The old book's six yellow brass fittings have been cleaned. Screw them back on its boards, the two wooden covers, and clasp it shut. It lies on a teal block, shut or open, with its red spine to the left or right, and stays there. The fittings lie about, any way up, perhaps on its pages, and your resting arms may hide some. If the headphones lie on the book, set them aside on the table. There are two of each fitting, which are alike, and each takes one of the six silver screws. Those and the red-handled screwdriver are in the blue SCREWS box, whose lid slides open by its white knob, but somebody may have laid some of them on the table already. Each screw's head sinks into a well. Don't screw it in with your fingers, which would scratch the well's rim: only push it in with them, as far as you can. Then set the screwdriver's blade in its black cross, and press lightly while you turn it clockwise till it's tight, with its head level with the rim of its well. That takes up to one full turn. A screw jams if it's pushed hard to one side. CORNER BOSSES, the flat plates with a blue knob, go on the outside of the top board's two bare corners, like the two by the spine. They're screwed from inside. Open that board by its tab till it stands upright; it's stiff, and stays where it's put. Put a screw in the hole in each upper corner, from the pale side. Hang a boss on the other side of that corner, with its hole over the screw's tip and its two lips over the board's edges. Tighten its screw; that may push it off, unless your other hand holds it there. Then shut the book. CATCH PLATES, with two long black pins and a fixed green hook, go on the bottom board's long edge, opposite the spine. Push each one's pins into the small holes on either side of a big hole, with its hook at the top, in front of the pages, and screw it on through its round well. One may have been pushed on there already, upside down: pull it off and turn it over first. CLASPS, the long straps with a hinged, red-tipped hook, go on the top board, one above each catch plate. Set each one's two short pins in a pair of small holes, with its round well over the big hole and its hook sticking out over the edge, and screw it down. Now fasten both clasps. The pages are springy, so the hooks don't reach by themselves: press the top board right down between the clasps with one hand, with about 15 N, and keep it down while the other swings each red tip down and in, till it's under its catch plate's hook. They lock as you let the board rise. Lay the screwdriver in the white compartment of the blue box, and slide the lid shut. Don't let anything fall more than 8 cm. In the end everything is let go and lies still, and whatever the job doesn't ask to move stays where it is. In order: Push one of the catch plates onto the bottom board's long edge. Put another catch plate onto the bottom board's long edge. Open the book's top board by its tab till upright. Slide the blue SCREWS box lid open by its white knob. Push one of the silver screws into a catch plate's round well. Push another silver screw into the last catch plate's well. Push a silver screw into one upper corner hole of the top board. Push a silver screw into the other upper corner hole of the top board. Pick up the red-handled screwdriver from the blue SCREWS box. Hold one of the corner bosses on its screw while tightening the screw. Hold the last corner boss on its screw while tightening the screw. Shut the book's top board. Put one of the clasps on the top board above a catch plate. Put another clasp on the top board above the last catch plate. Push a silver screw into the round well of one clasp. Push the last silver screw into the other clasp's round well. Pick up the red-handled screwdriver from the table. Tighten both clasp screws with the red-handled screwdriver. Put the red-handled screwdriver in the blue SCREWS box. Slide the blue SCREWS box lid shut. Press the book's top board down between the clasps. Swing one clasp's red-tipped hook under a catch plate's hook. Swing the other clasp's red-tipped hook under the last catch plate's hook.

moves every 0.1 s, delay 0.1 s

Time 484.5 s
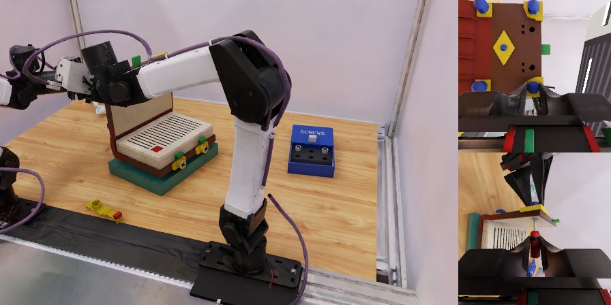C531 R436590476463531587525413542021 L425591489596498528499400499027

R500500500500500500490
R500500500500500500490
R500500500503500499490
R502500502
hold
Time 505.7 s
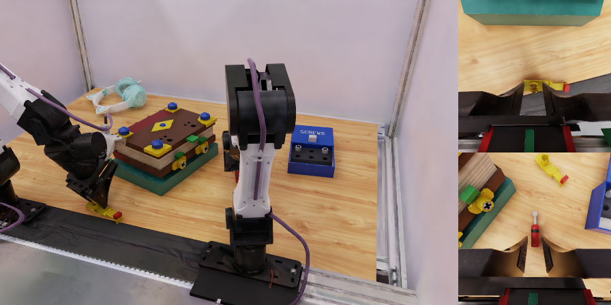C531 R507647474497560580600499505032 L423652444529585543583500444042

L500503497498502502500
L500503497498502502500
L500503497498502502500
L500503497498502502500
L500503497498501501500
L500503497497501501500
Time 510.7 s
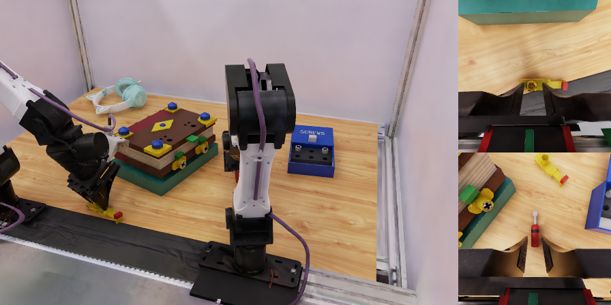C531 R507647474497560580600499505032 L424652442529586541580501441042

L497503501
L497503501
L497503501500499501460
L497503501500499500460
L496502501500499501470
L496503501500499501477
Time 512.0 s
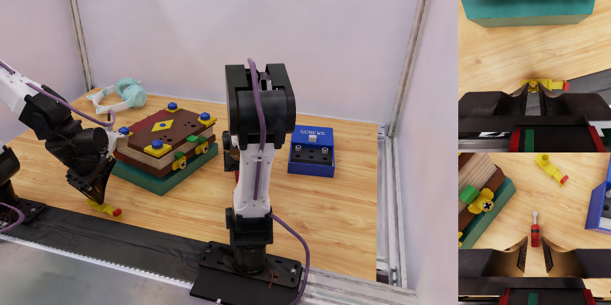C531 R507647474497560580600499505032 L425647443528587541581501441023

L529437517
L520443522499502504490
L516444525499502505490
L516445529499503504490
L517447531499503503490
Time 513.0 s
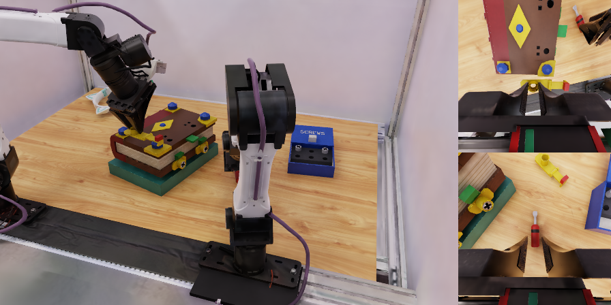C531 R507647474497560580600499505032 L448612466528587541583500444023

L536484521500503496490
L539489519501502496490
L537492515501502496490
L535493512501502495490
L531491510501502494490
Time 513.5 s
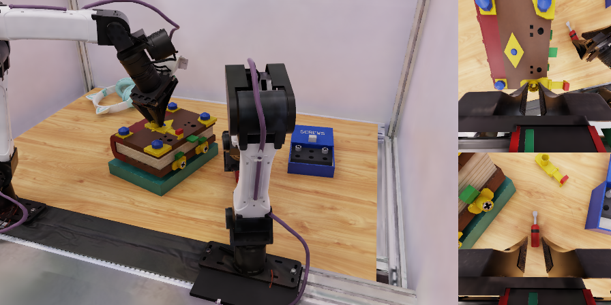C531 R507647474497560580600499505032 L460614473526588540582502442023

L527488508501501493490
L519489506501500493490
L514492503501500494490
L510494501500500495490
L508497501500500496490
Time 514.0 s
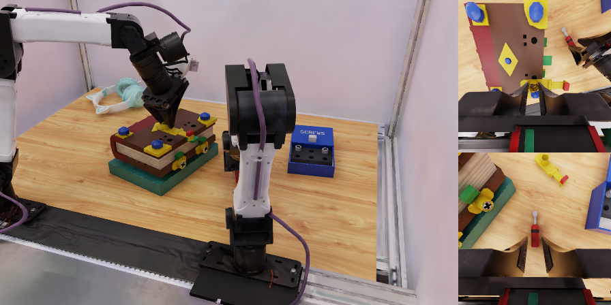C531 R507647474497560580600499505032 L464615475528587541582501442023

L506500501500500497490
L504503500
L503505500
L504501500
L506496500500500496490
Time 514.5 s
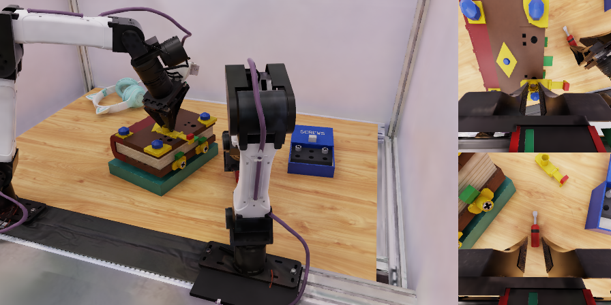C531 R507647474497560580600499505032 L464618475526588540581502442023

L507492501500500496490
L506492501500500496490
L506493501500500496490
L506492500500500496490
L505493500500500497490
L504493500
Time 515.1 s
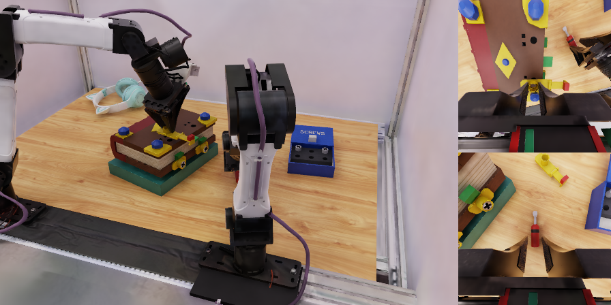C531 R507647474497560580600499505032 L464618475528587540582501442023

L504493500
L504493500
L503494500
L502496500
hold
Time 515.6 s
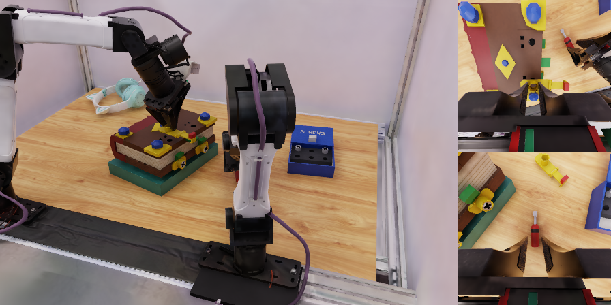C531 R507647474497560580600499505032 L465617475529587540581500442023

hold
L500499501502500499490
L499500502503500499490
L499503502504500499490
L497506502504500500490
L495510502504500501490
L493511503503500502490
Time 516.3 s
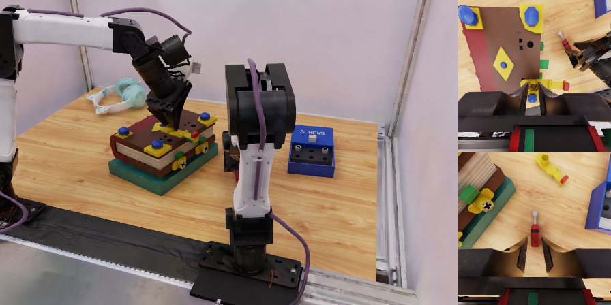C531 R507647474497560580600499505032 L466618475531586541581498442023

L494509503503500501490
L494506503503500501490
L494504502503500501490
L493502502503500502490
L493501502503500502490
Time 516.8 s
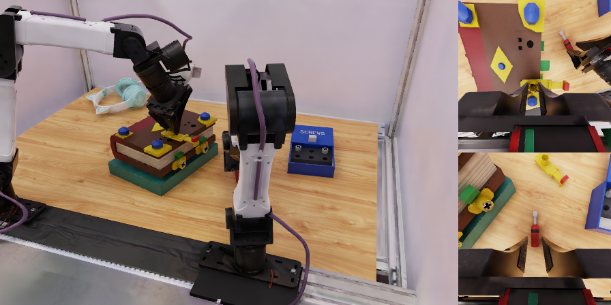C531 R507647474497560580600499505032 L467620476531586541582498442023

L492502502503500502490
L492502502503500502490
L493501502
L496498501
L498497501
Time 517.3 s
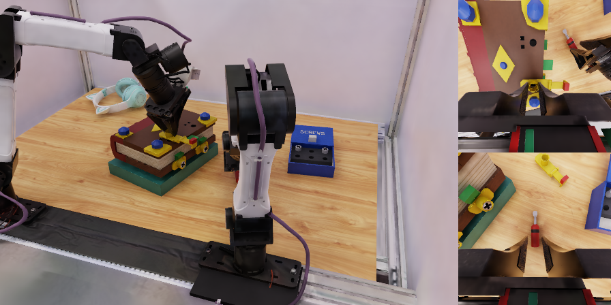C531 R507647474497560580600499505032 L465620476529586543582501442023

hold
hold
L501502499
L501502499
L501502499
L501502498
L501502499
L501502499
L500502499
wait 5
L501501499
hold
L501501499
hold
L501501499
hold
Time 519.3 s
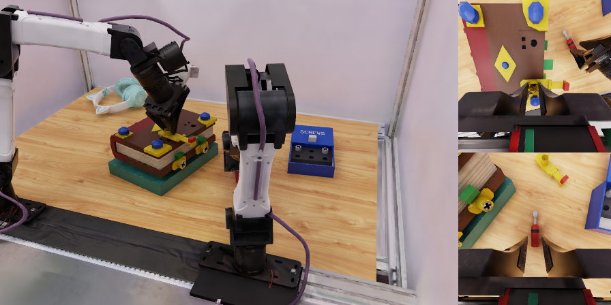C531 R507647474497560580600499505032 L465620476530585543581501442023

L501501499
L501501499
hold
L501501499
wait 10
L500500500
hold
L500501500
hold
L500502500
L500502500
L500503500
L500504500
L500504500
L500505500
L500505500
L500506501
L499506501
L499507501
L499508501
L499508501
L498508500
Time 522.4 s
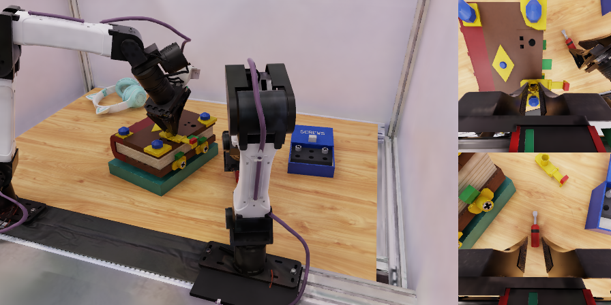C531 R507647474497560580600499505032 L465620475530585543581501442023

L498508500
L498508500
L498508500
L498507500
L499504500
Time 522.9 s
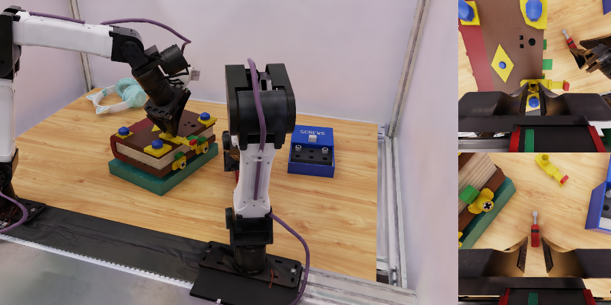C531 R507647474497560580600499505032 L465622475529585543581501442023

hold
hold
hold
hold
R504489509498502500511 L500500500500500500514
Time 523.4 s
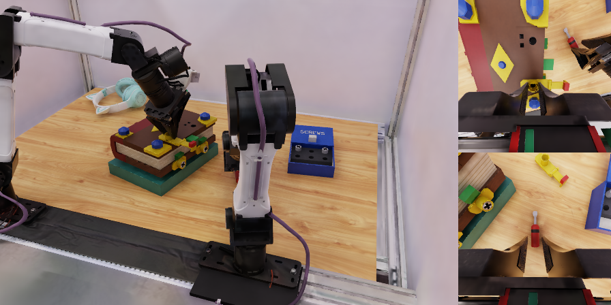C531 R507647474497560580600499505032 L465622475529585543581502442023

R508478518496504501511 L500499500500500500513
R511468527494506501508 L500499500500500500512
R510475521494506501500
R515486516490507501500 L499493499
R518495514486508501500 L499485498
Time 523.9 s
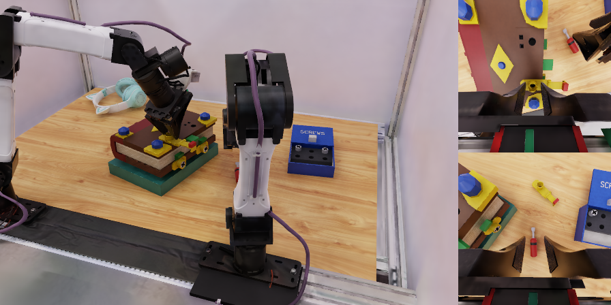C531 R508635484499560580600499502043 L465622475530585543581501442035

R522493519486510501500 L499480498500500500500
R523492526487510501500 L499476498
R524496527487511501500 L498476498
R524502526486511501500 L496478497
R518508527486510501500 L481483502499499501500
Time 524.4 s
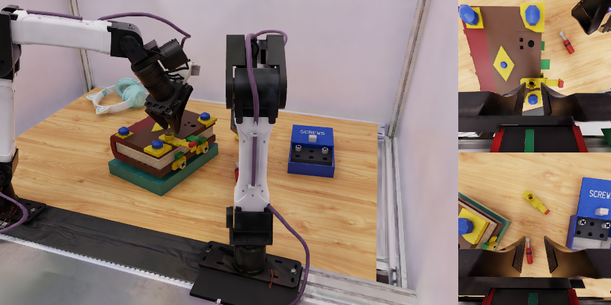C531 R515631498505570571600501493043 L466617475531585543581500442035

R511510527487509500500 L467487508499498501500
R506511529487509500500 L453490513499497502500
R505509517490507500500 L460488511
R500509517491507500500 L462485513500498499500
R497510518491508500500 L461489511499499499500
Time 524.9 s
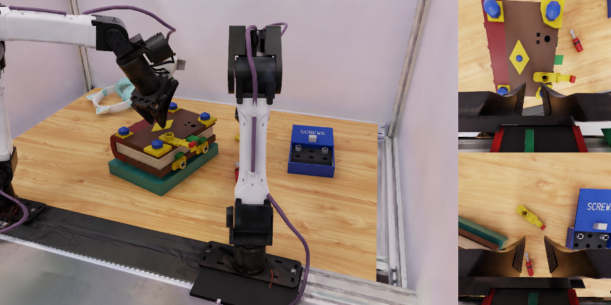C531 R518634510509577563599500486043 L456615478528585545584501446035

R493509529491509500500 L454493512499499501500
R486512532490508500500 L452491515500498499500
R481514526489508500500 L454488515500499498500
R480512522489508499500 L455491514500500498500
R489513509491507499500 L456493514500500499500
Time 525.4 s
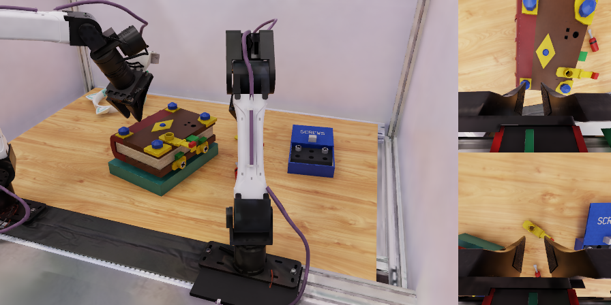C531 R512637526512582556598500479043 L437613484525585547587501451035

R498515497493506498500 L457495514500500499500
R507518487493506498500 L458496513500500499500
R508513489495505498500 L458497514
R507513489495504498500 L458497513501501498500
R506512490495503498500 L458498513501502498500
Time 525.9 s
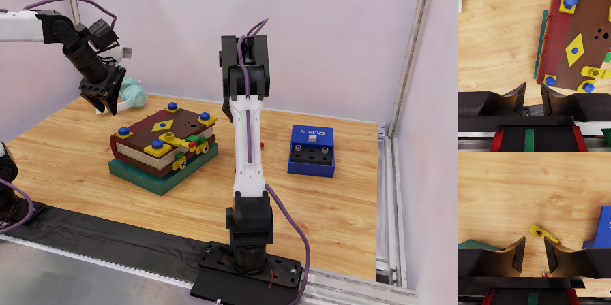C531 R509639528513584553597500477043 L420612491522584549590501457035

R506512490495503498500 L459498513501502498500
R506512490496503498500 L460498514501502498500
R506512490496503498500 L462499514501502499500
R506510491496502498500 L462501513501502499500
R504504496 L462501513501503498500
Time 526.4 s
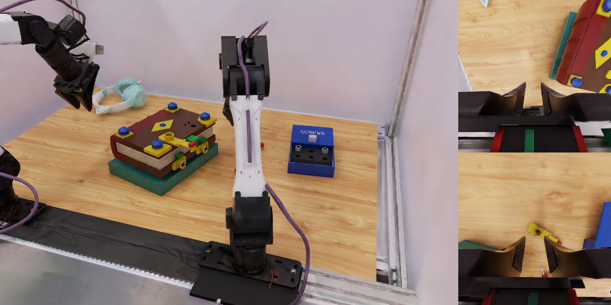C531 R510641526515585551597498475043 L402613497519583552593501463035

R503501498 L464500513501503498500
R502500499 L477498509501504498500
L484498507502505498500
L487499506502504498500
L486499507502503498500
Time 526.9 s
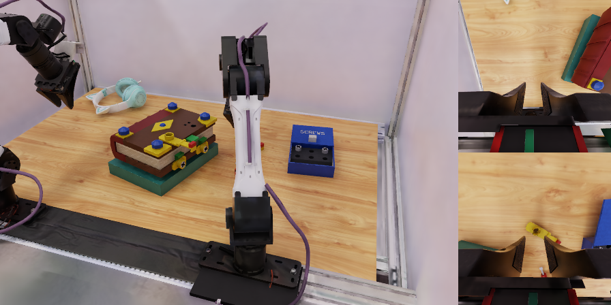C531 R511642525516585550597497475043 L390614501517583553594501467035

L485497507502501498500
L490497506502502498500
L493497505502503498500
L494497504502503498500
L495498504502502497500
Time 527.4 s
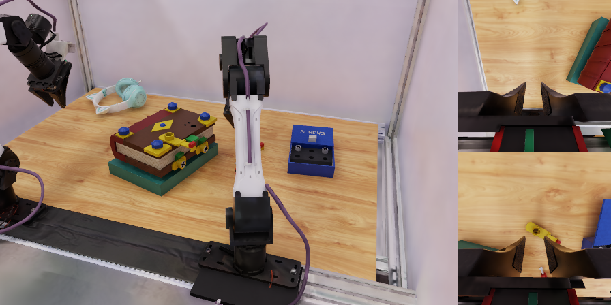C531 R511642525516585550597497474043 L384614503515583554595502470035

L495498504501502497500
L495498504501502498500
L497497503501503498500
L500498502501503498500
L502498502501503498500
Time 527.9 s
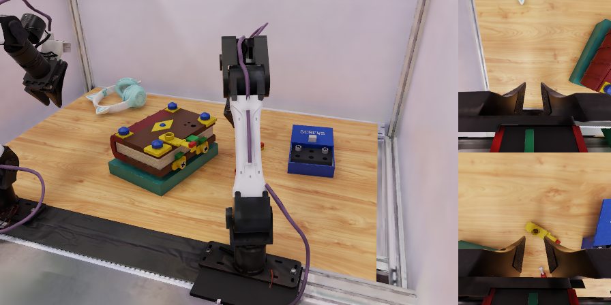C531 R511642525516585550597497474043 L381614504515583554596502472035

L503497501501503498500
L503498501501503498500
L503498501501503498500
L502498501501503498500
L502498501
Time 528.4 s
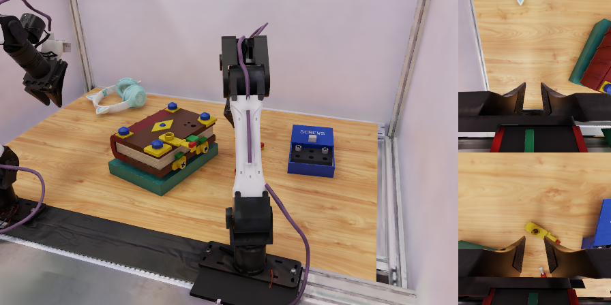C531 R511642525516585550597497474043 L381614505516582554595501470035

L501498501
hold
hold
hold
hold
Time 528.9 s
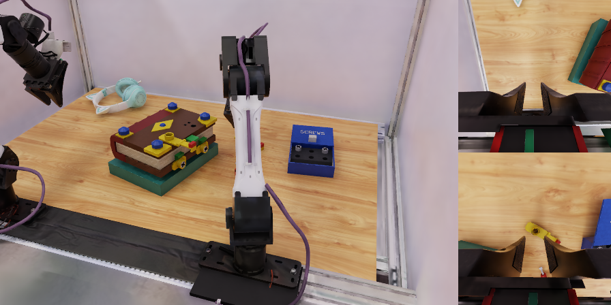C531 R511642525516585550597497474043 L382613505518582554595500468035

R500500503500500504500
R501500505500501507500
R502503508500501508500
R502505511501502508500
R499506510502501506500
R496507508502500504500
R495505507502500503500
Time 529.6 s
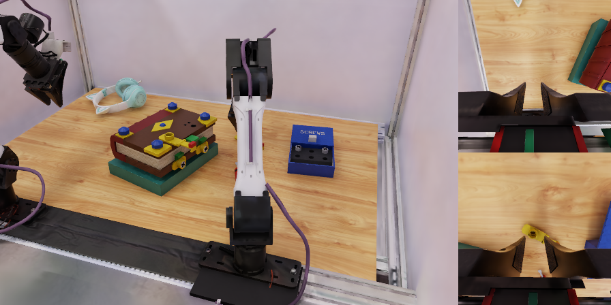C531 R513646525512588547596502472043 L382613505518582554595500468035

R496506507
R497508506
R497509505502500501500
R498510504
R498509504
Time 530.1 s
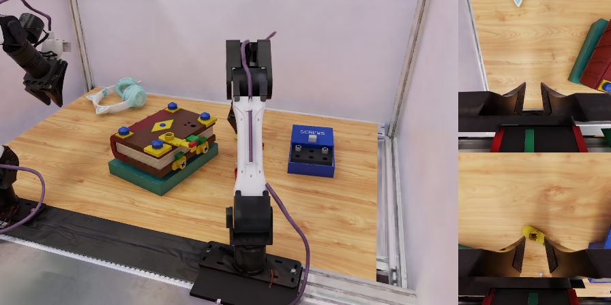C531 R513648526511588547596503472043 L382613505518582554595500468035

R498506504
R498504505
R498502505
R498501505
R497502504
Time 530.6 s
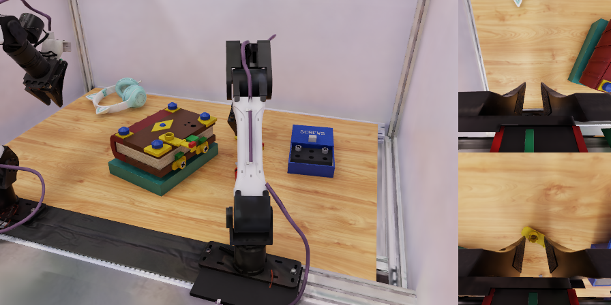C531 R513650526511588547596503472043 L382613505518582554595500468035

R498502504
R498502503
R498501502
R498501501
R498500500
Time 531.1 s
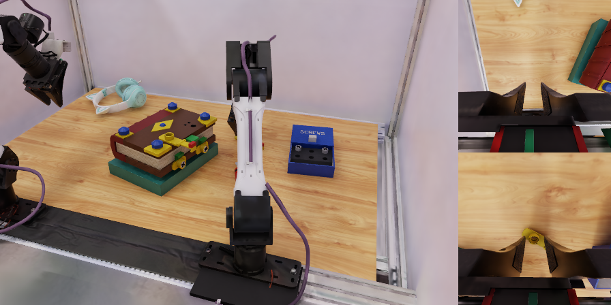C531 R513650527511587548596503472043 L382613505518582554595500468035

hold
hold
hold
hold
hold
R499499500499500499460
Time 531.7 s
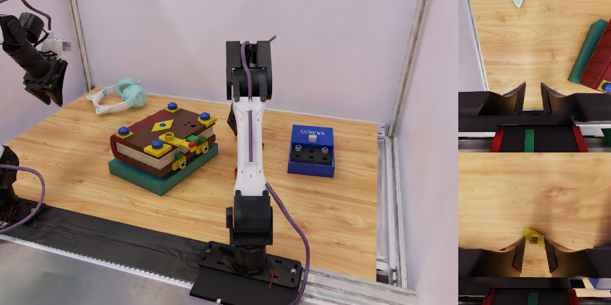C531 R513650527511587548596504472043 L382613505518582554595500468035

R499499500499500499460
R499499500499500499470
R501499500499500499478
R501499500499500499478
R501499500499500499478
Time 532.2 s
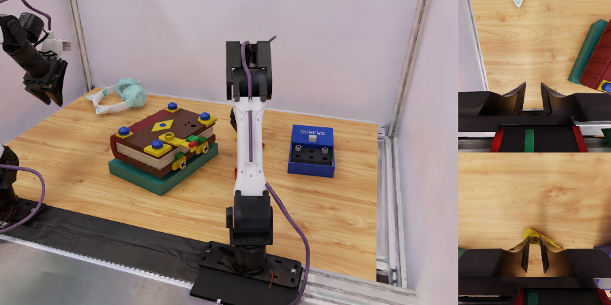C531 R513650527510587548596504472023 L382613505518582554595500468035

R500481501501500500490
R500463503502500501490
R488452492502498500490
R476446480501496499490
R469437472502495499490
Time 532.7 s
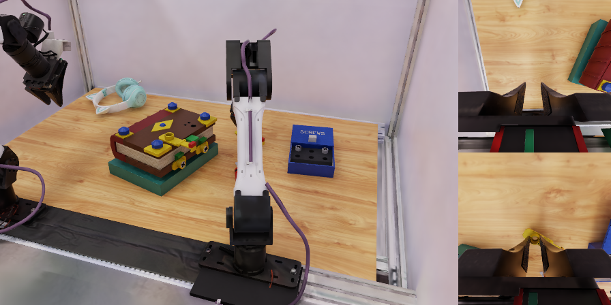C531 R512644526510588546596503473023 L382613505518582554595500468035

R465423472505495498490
R476435481506497499490
R482438480505498499490
R484440479504498499490
R480437472503498498490
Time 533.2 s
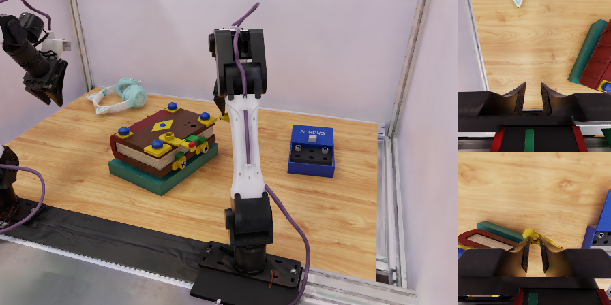C531 R500628519507588548598503479023 L382613505518582554595500468035

R476428469505497498490
R468426464506496499490
R467430461506495499490
R469452460504496499490
R470473461503496498490
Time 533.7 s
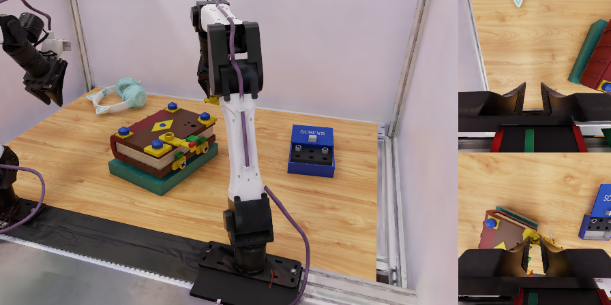C531 R487607507505587550599502487023 L382613505518582554595500468035

R475487466502497498490
R480503471
R486509479503500499490
R490510485505500500490
R490504492507500501490
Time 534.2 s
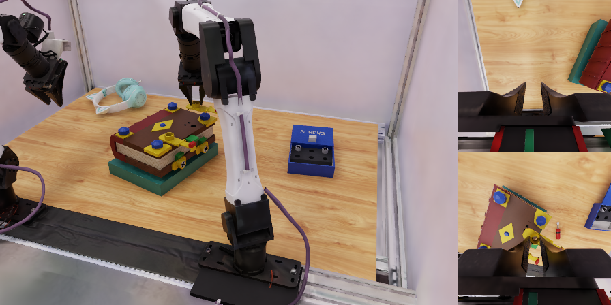C531 R478612495505589545600498492023 L382613505518582554595500468035

R490497498509500502490
R493494502509501502490
R497495503508501501490
R500495504507501501490
R501495504507501501490
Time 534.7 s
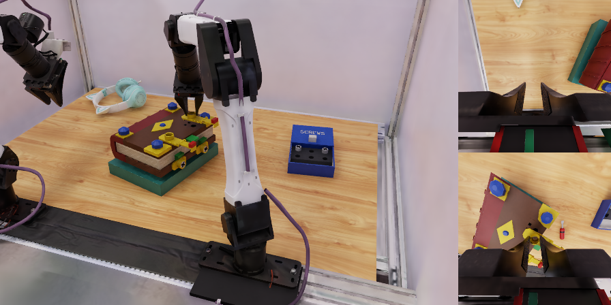C531 R476616494505589546600498492023 L382613505518582554595500468035

R502496504506501501490
R502497503506501501490
R502494503506501501490
R502492503506501501490
R502489503506501501490
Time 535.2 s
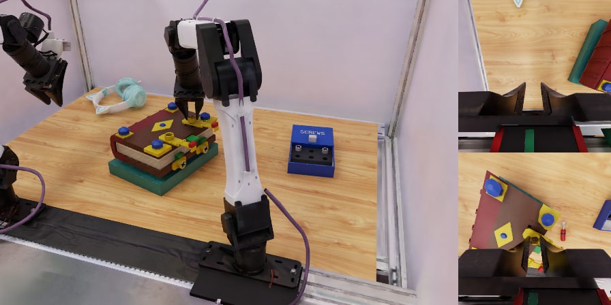C531 R476619494505589546600498492023 L382613505518582554595500468035

R502489503506501501490
R502489502506501501490
R502489502505501501490
R501491502504501500490
R500495502
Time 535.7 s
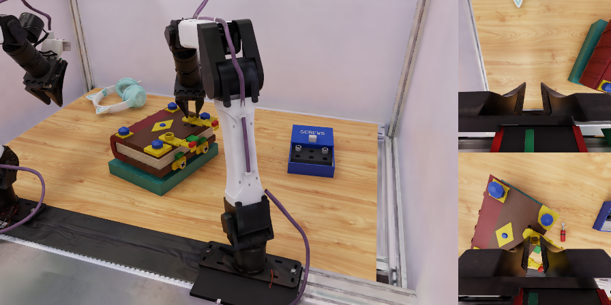C531 R476616494504586550600500492023 L382613505518582554595500468035

hold
hold
R500502500
R500502499
R499502499
R500502499
R500502499
R500502500
R499502499
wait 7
R501503500499499502490
R501504500498499504490
R501507501498499504490
R500509500497498505490
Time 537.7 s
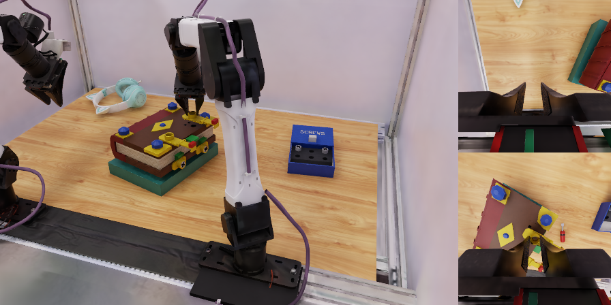C531 R476616494504586550600500492023 L382613505518582554595500468035

R501510502498499504490
R503510504498500504490
R503508505499500503490
R502506505499500503490
R502506504
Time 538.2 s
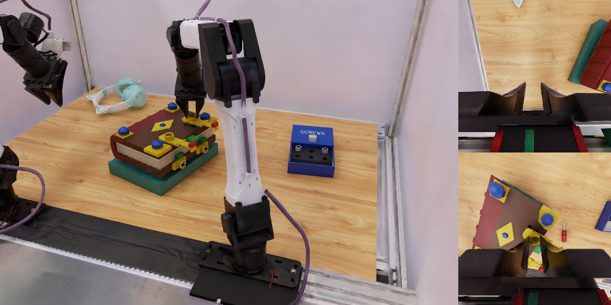C531 R476618494502587549600502492023 L382613505518582554595500468035

R502506503
R502505503
R502505503
R502504503
R500503502
R499502501
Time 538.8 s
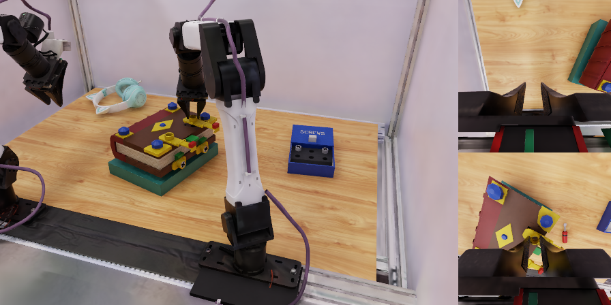C531 R477619495501588548600504491023 L382613505518582554595500468035

hold
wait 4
R501501500
hold
R501502500
R501502500
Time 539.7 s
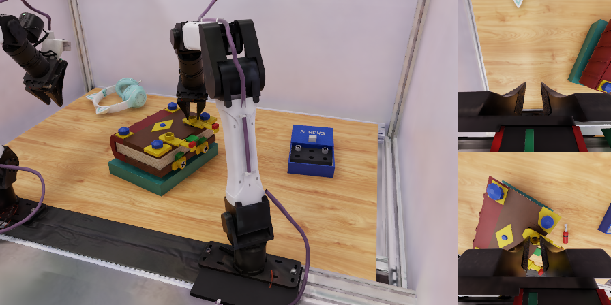C531 R477619495500588548600504492023 L382613505518582554595500468035

R501502501
hold
R501500501
R501501501
R501502501
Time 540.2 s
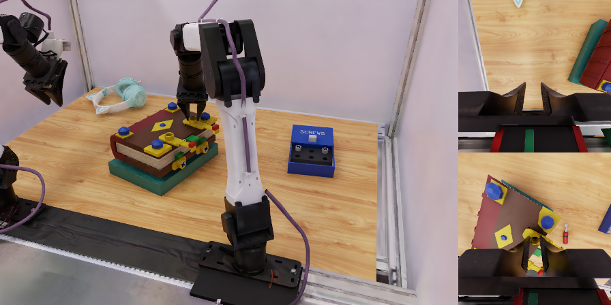C531 R477620495500588548600504492023 L382613505518582554595500468035

hold
R501501501
hold
R501502500
hold
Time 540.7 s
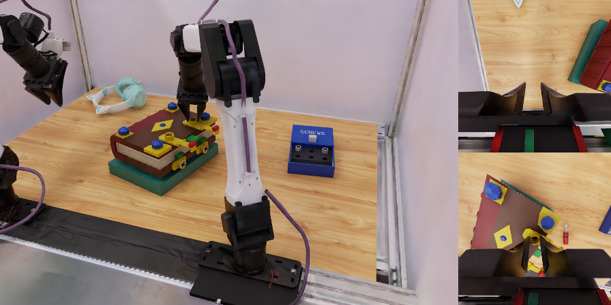C531 R477621495500588548600504492023 L382613505518582554595500468035

R501501500
R500501500
R500501500
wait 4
R500500500501500500514
R500500500501500500513
R500500500500500500513
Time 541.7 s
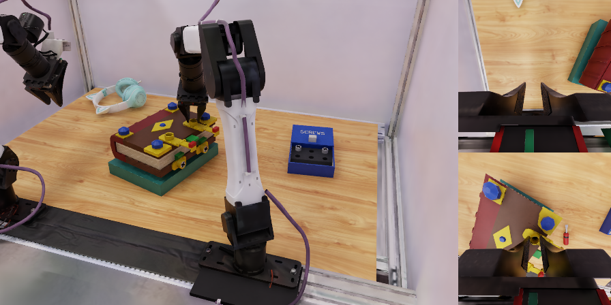C531 R477622495500588548600504492034 L382613505518582554595500468035

R500498500
R500497501
R500497501
R500497501
R497488499500499500500
R493479498500498500500
R493473497
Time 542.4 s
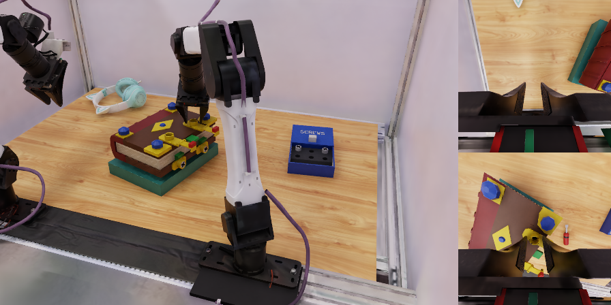C531 R477620495500588548600504492035 L382613505518582554595500468035

R495473495
R513483491497500499500
R528490488495500498500
R539492486494500498500
R537491489496500499500
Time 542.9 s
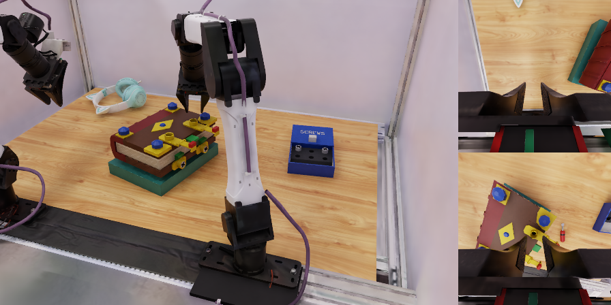C531 R482615495502588547600503491035 L382613505518582554595500468035

R536484490498499500490
R533480491499498501490
R534480493500498501492
R540484495499498501500
R540486497498498501500
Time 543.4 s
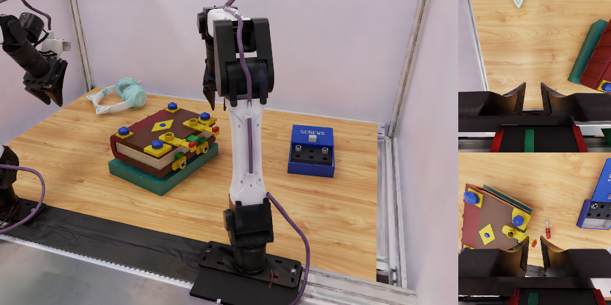C531 R498612495504590544599502487026 L382613505518582554595500468035

R537489497498497501500
R537493499497497501500
R537500501496497501500
R535504502495497502500
R535513505494498502500
